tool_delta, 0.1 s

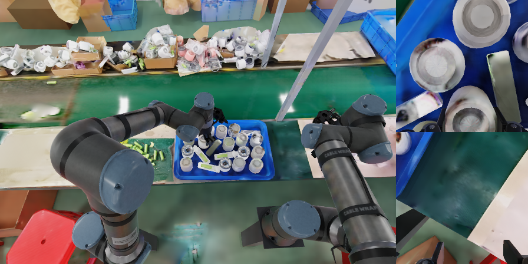R 493 802 380, 0 100 0, 84 0 55, 71. L 12 922 505, 0 100 0, 62 0 -78, 56. Camera 975, -2 86 51, 100 2 0

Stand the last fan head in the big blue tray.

R500500500500500500501 L499500503500500500483
